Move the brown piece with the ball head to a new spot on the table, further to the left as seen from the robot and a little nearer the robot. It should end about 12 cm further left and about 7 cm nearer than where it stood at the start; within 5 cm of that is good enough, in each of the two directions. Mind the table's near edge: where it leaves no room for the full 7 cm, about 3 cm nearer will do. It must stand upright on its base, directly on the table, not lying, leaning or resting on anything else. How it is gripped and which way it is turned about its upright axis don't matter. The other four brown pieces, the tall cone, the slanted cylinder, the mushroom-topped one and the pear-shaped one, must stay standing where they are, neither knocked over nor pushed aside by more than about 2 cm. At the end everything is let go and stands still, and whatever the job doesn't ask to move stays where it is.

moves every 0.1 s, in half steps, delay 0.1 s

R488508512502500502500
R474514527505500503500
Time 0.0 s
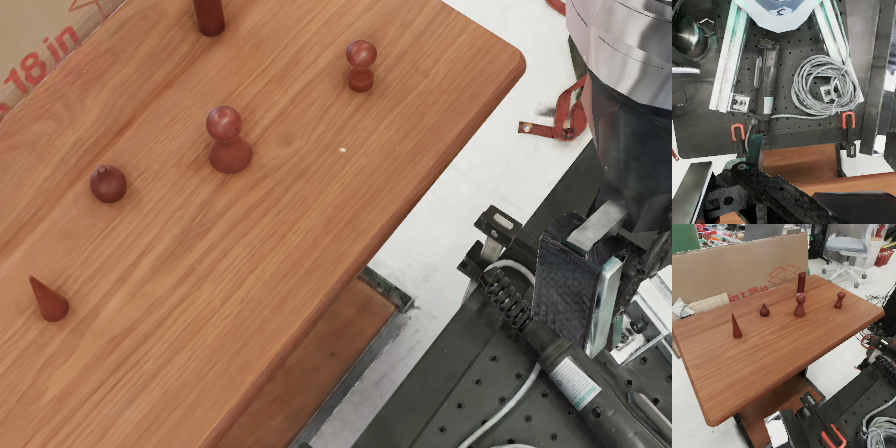C567 R538617293517597483431500427088e619549230

R454528549505500507495
R439538568507500507495
R421552590507500507494
R409562606507500505500
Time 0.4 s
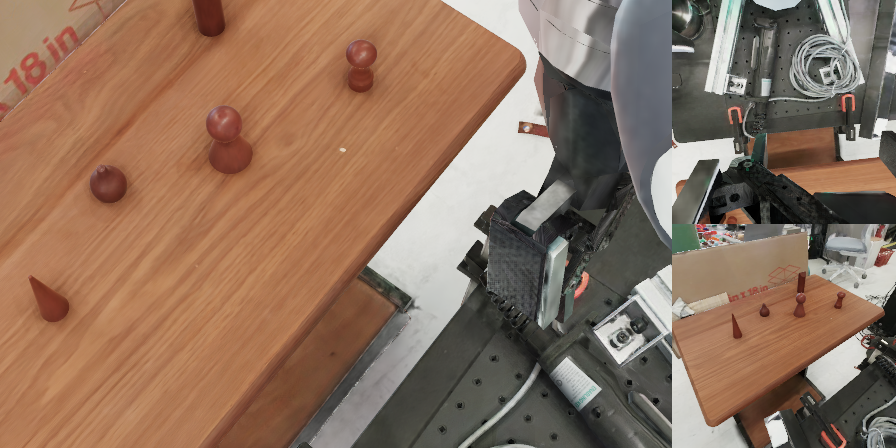C567 R531621298513598487431499427083e615546233

R398572624505500503500
R390576636505500503500
R384580643505498503495
R380584648504498501495
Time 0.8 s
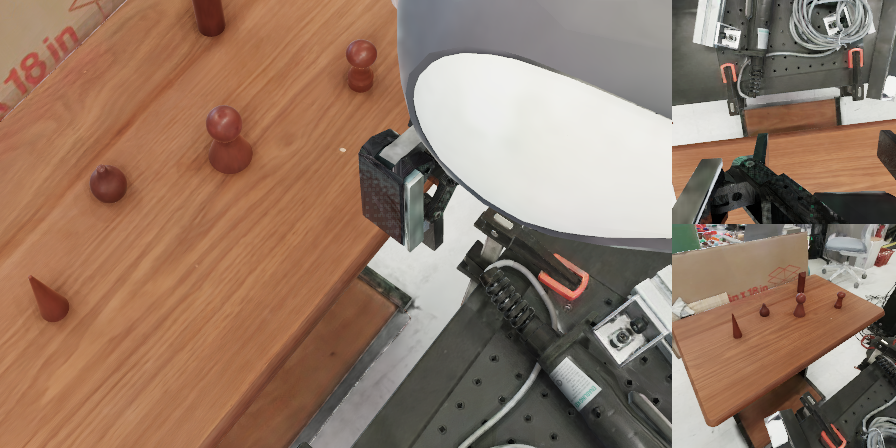C567 R515633315508599491431499428080e599538247

R380590646504498501494
R380594646505498503500
R382600643507498503500
R386606643507498503500
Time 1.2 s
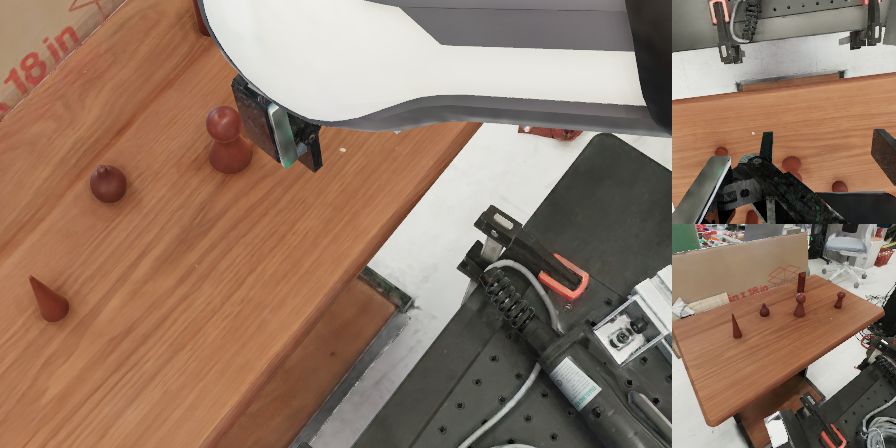C567 R498647333505600493430499428074e579535264

R394608633507496505495
R400612624507496505495
R416606607507496505493
R429600590509498506500
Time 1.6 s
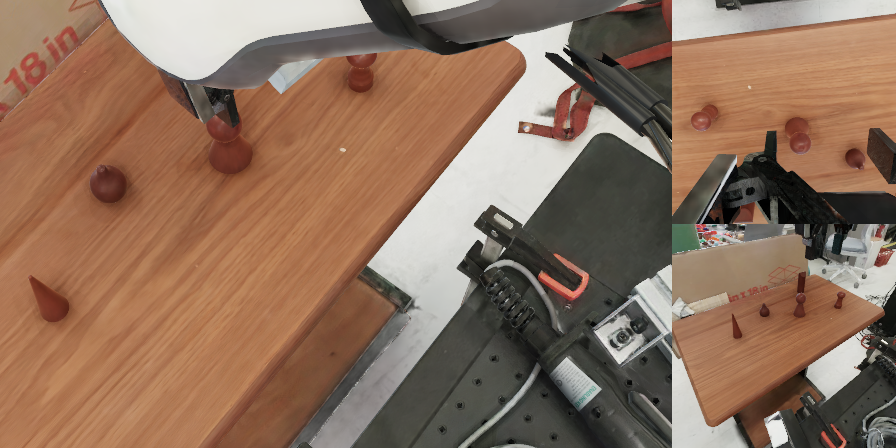C567 R485663348503600496431499428069e562540279

R448584570507498505500
R463570553507498505500
R477546539505498503500
R485526531
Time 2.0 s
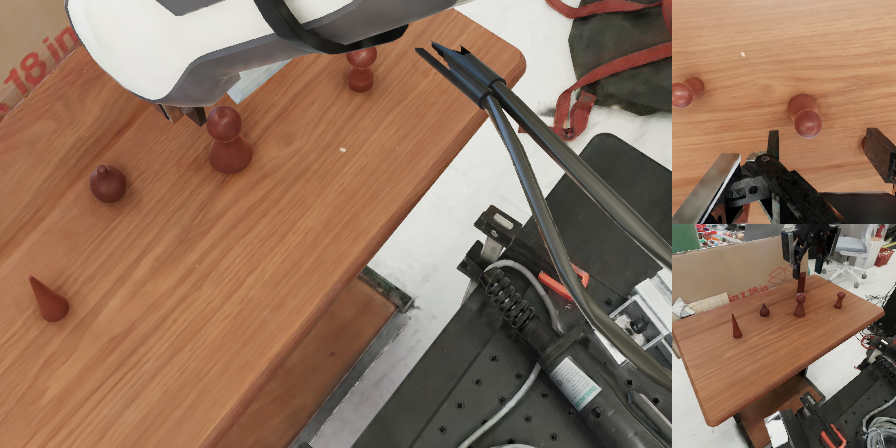C567 R479675354501600498430499428066e553546287

R492508524
R494498521
R496494521
R495494519
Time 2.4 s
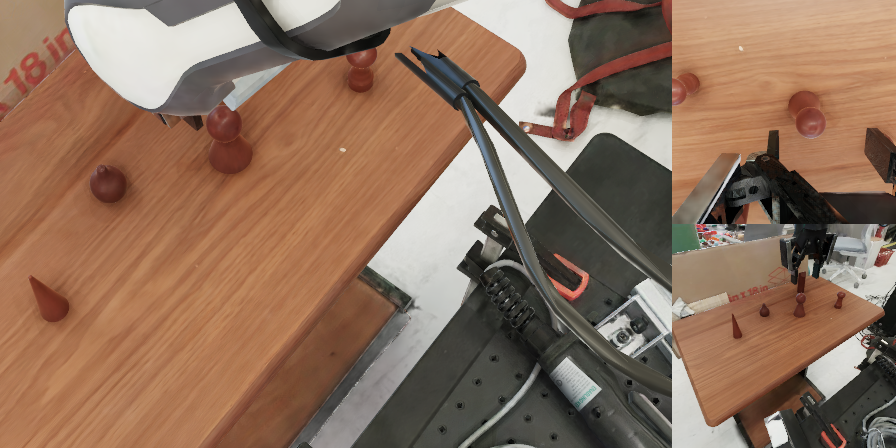C567 R478678355501600498430500428066e551547289

R497496519
R497496519
R497496517
R498498511
R499500506
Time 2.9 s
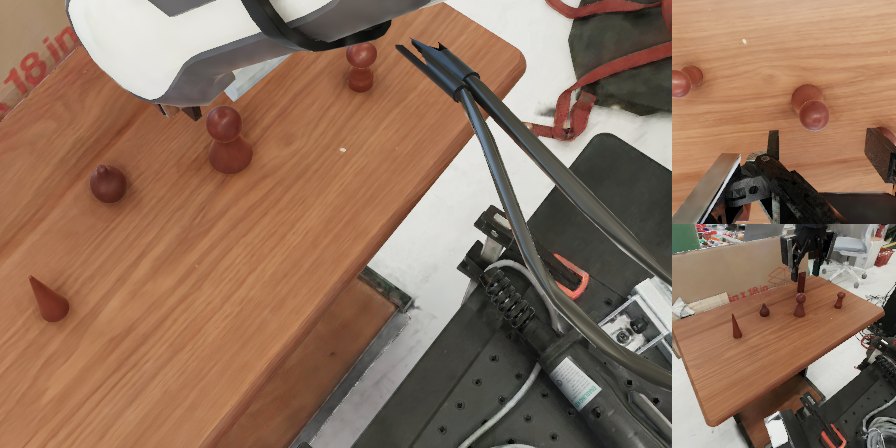C567 R478677357500600499431500428066e551547289

hold
hold
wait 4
R495524497
R493546495
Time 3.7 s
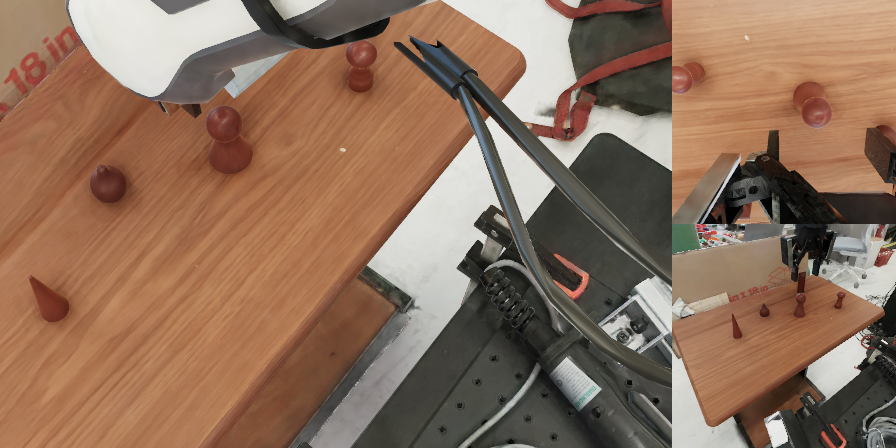C567 R477678358500600500431500427066e550548290

R493568493
R495576493
R494570491
R494556491
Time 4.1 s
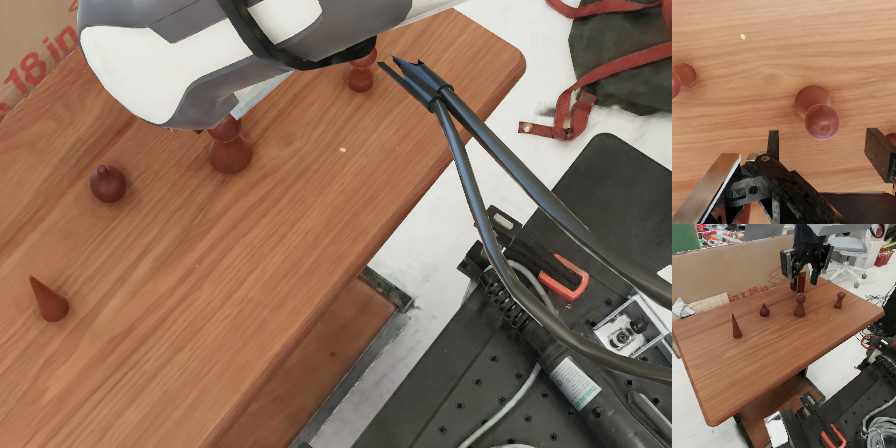C567 R477686358500600500431500427066e547551292

R495542493
R493530493
R493524493
R493520493
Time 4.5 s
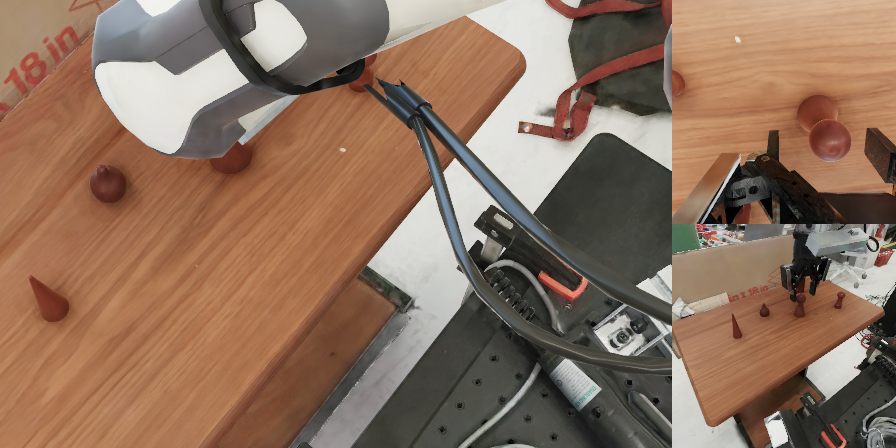C567 R478693357500600500431500427066e544554295

R493520493
R493516493
R491516494
R491516494
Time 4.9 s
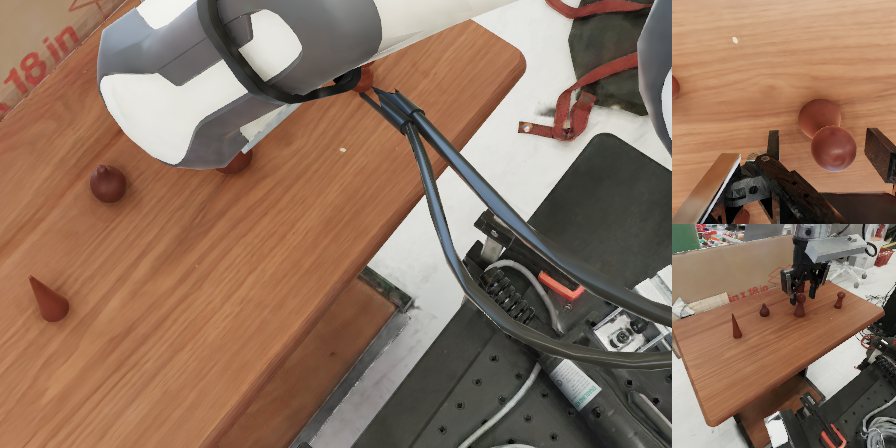C567 R478696357500600500431500427066e543555296

R491512494
R493508493
R493504493
R493500493
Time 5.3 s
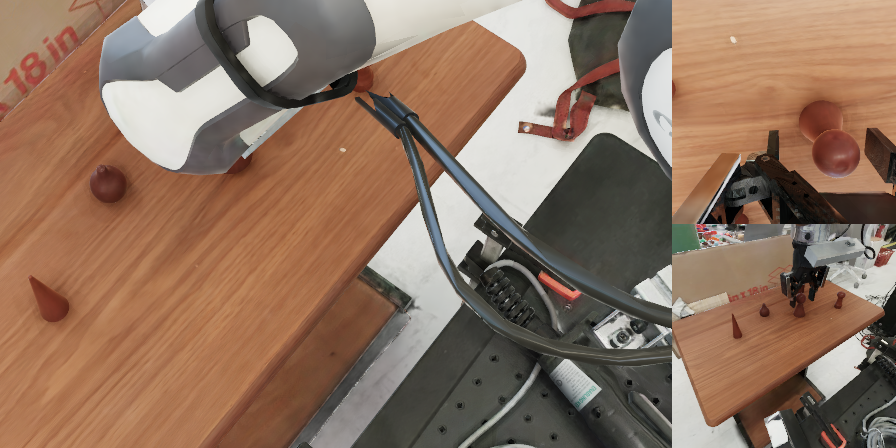C567 R477698358500600500431500427066e542556297

R493500493500502500460
R493500493500502500460
R495500493500502500460
R495500495500502500460
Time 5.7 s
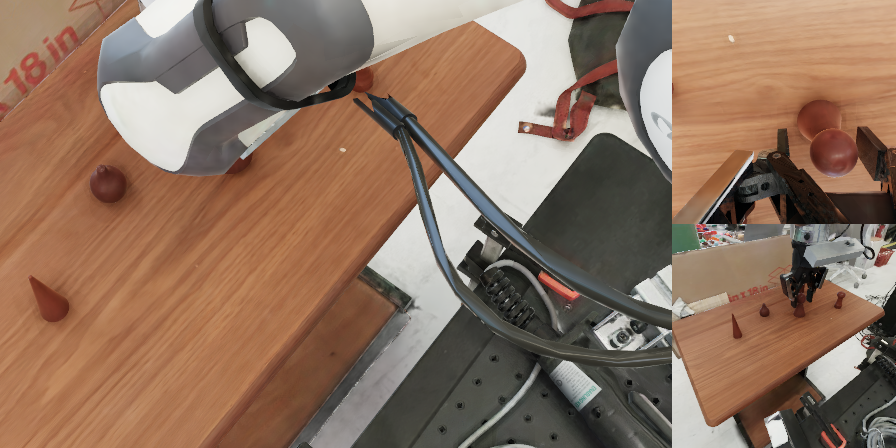C567 R477698357500600500432500427045e542556297

R497500496500502500460
R500500498500502500464
R500500500500502500469
R500500500500502500469
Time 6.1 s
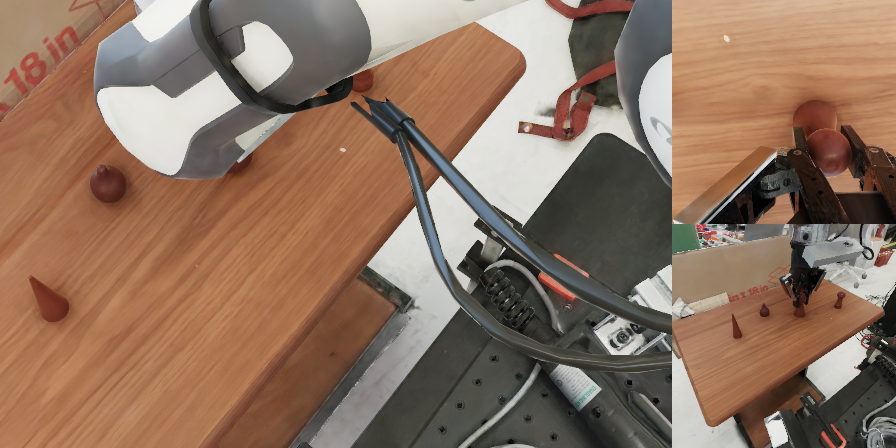C567 R476698357500600500431500427031e542556296

R500500500500500500469
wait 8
R501486494
R500470488
R495456462
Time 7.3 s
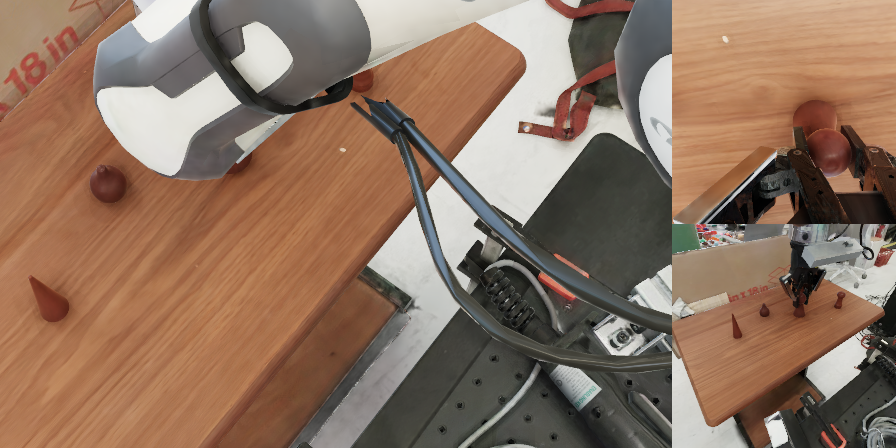C567 R476698356500600500431500427031e542556296

R493442438
R494446412
R501452394
R507462391
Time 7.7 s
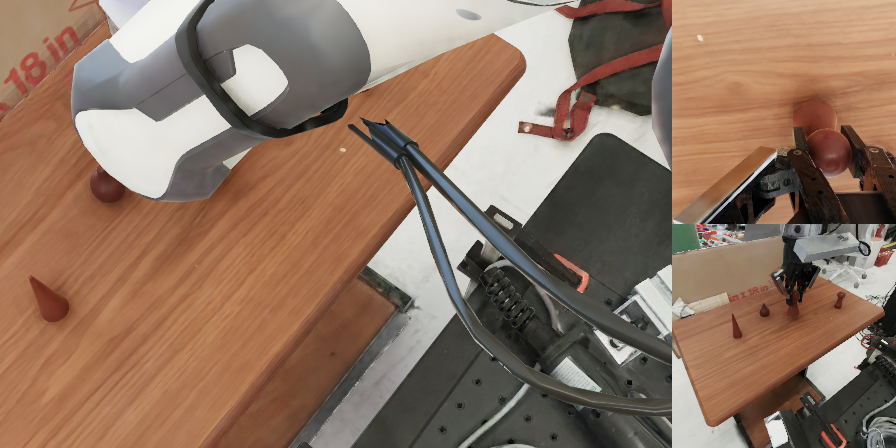C567 R471693348499600501432500427031e543553292

R511476390
R512486396
R514492408
R512502423
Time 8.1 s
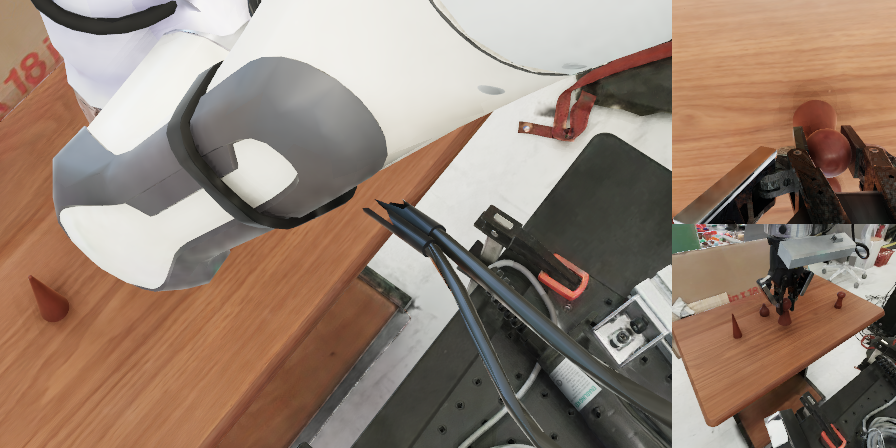C567 R469691335500600500432500427031e544550287

R513506439
R513510451
R514506463
R512508476
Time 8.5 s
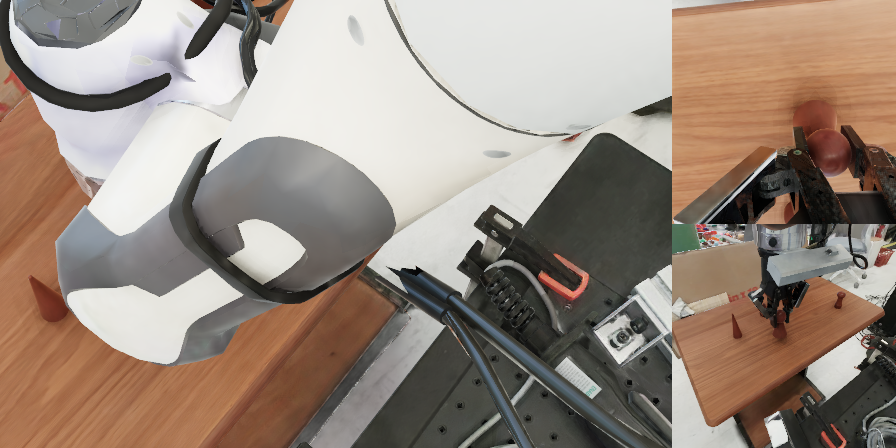C567 R469694325501600499432500427031e544549284

R511510484
R512512488
R510514490
R509514492
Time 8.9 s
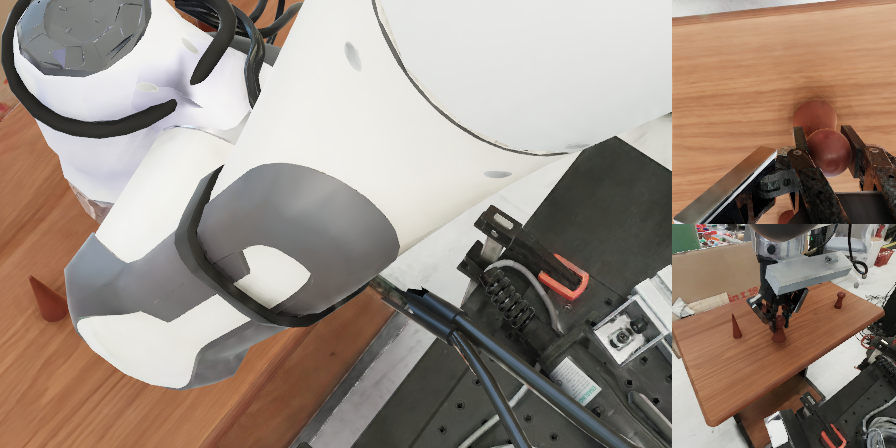C567 R469695324500600500432500427031e543549284

R509516492
R507514495
R507512495
R508508497
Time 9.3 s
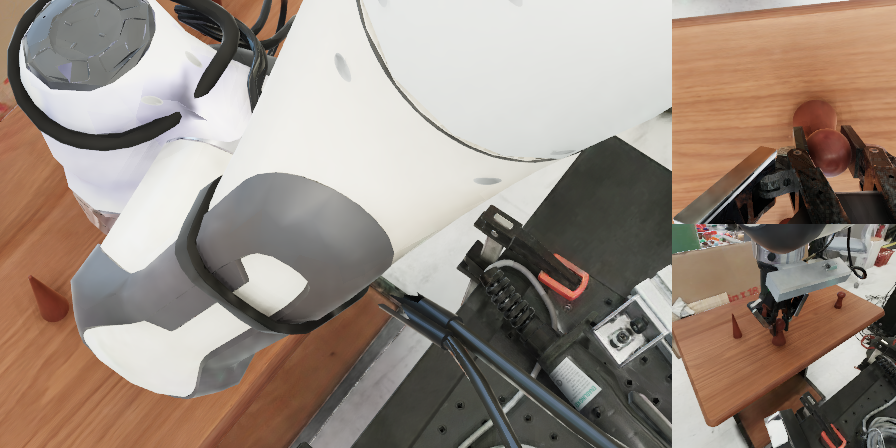C567 R469698323500600500432500427031e542550284

R508504497
R508504497
R508504497
R508504497
R508504497
R508504497
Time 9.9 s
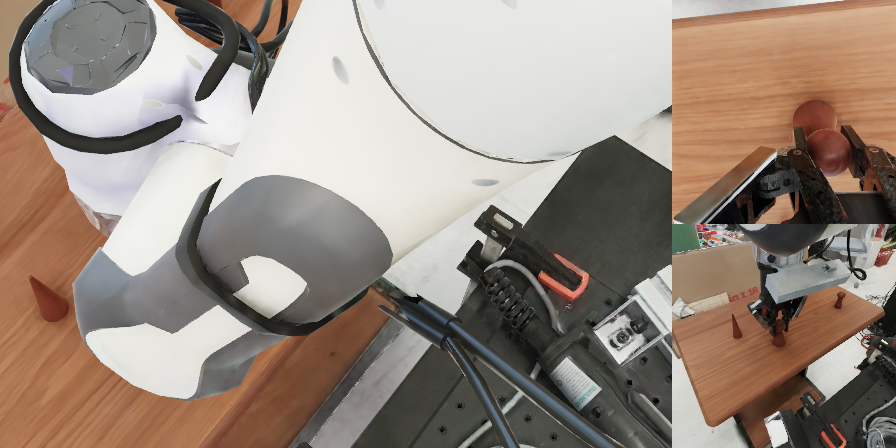C567 R469698323500600500432500427031e542550284

R508504497
R508504497500502500534
R508504497500502500534
R509504496500502500534
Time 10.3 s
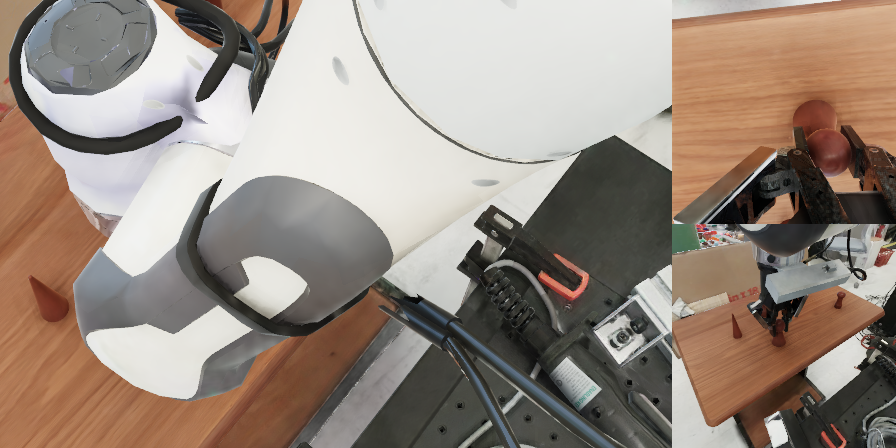C567 R469698323500600500431500427035e542550284

R508502497500500500526
R504498499500500500518
R502496500500500500509
R500494502
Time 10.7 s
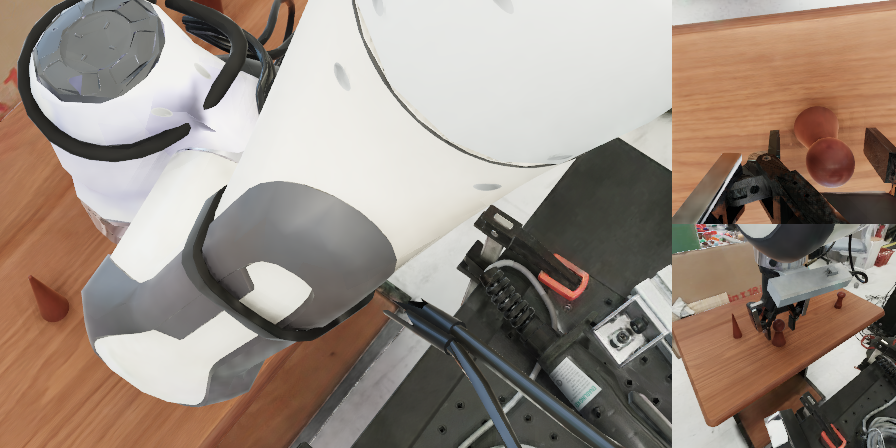C567 R470699322500600500431500427066e542550284

R500494502
R500494502
R500496502
R500496502
R500496502
R502496500
R502476500
R502458500
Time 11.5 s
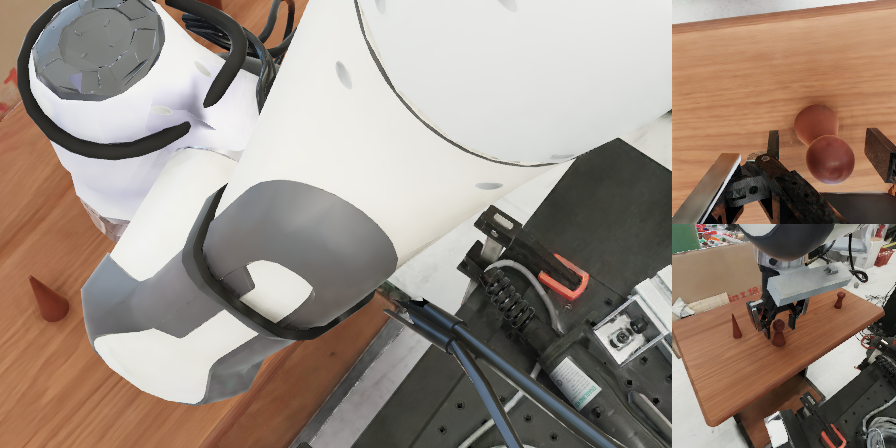C567 R470698323500600500431500428066e543550284

R504426497
R507402495
R511390494497500496511
R511386492497500496511
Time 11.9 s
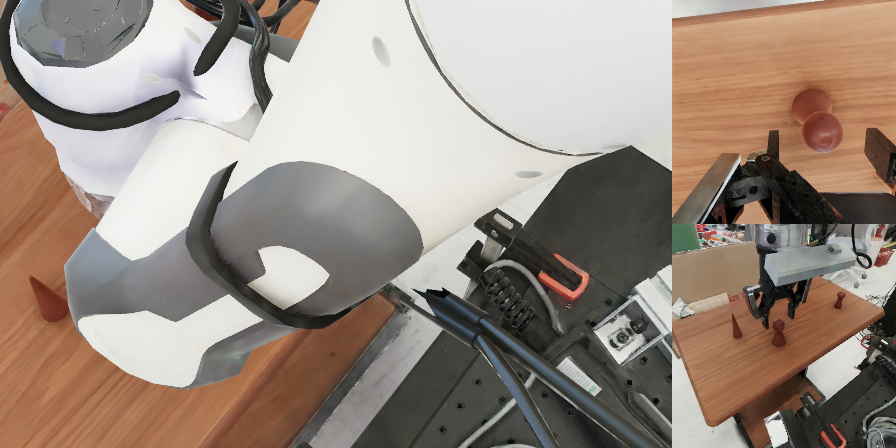C567 R469687324499600501431500428068e548546281

R510406490498500498521
R510426488498500498512
R510458486495500497511
R509484484
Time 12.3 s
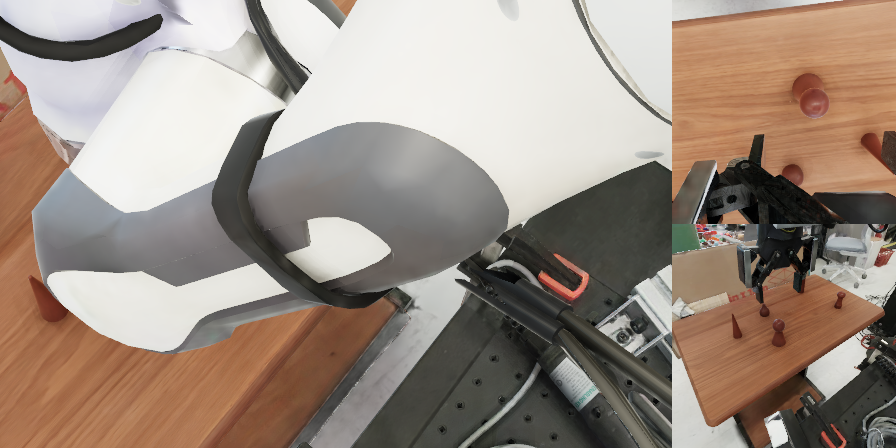C567 R469673324499600502431501428088e555541276

R507500484495500497500
R506506487
R504506487
R502504487
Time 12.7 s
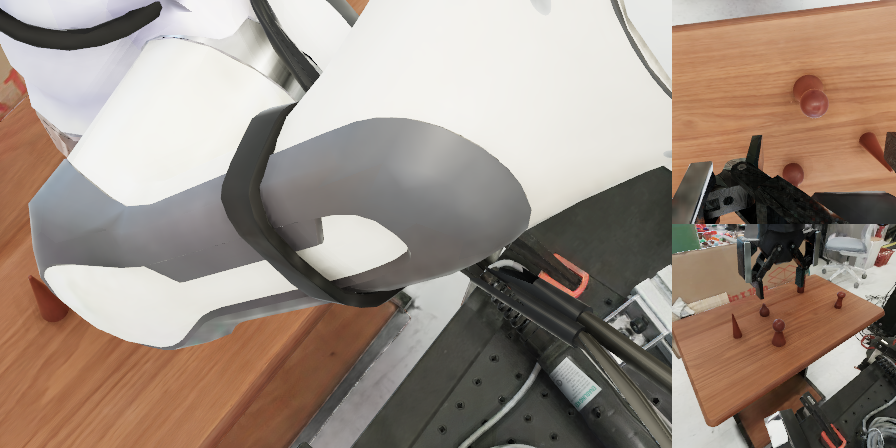C567 R470673324500600502431501428088e556541276

R502504489
R501502492
R499502494
hold
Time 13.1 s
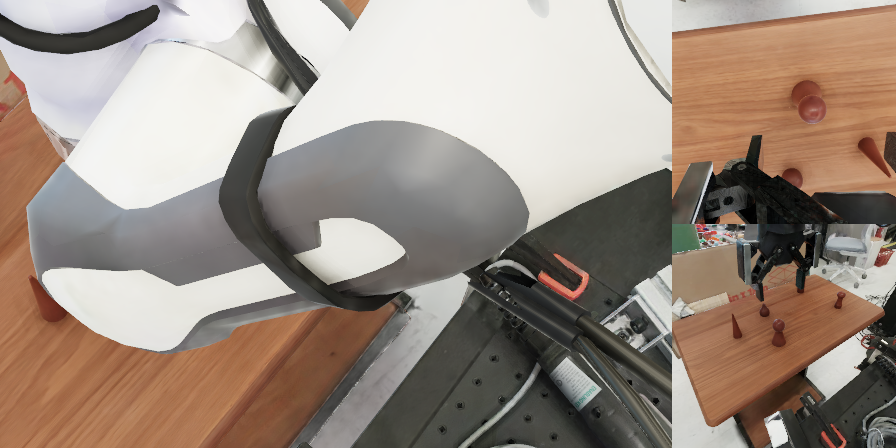C567 R470673323500600500431501428088e556541275

hold
hold
hold
hold
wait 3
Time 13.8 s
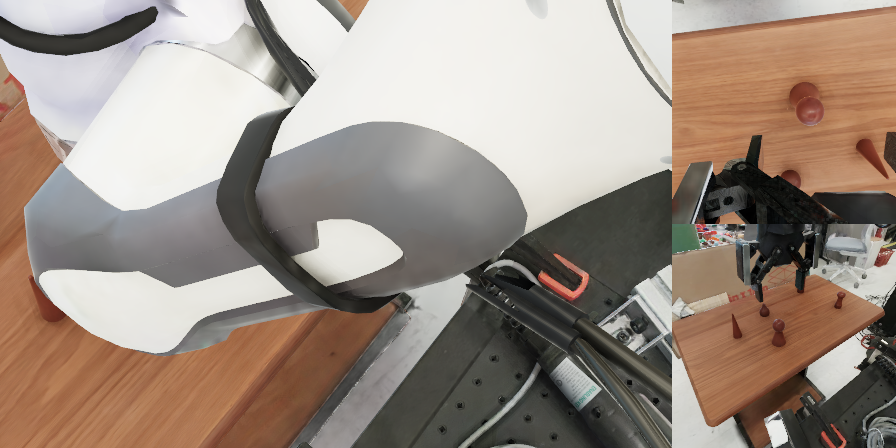C567 R470673322500600500431500428088e556541275

hold
hold
hold
hold
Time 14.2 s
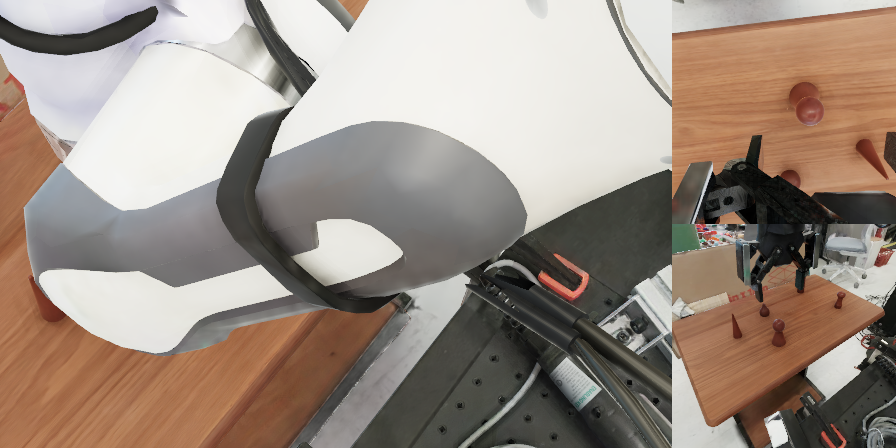C567 R470673322500600500431500428088e556541275

hold
hold
hold
hold
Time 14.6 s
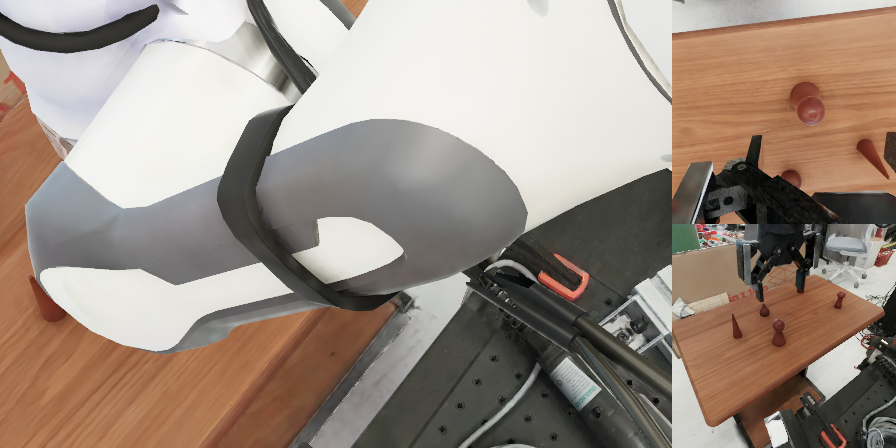C567 R470673322500600500431500428088e556541275

done
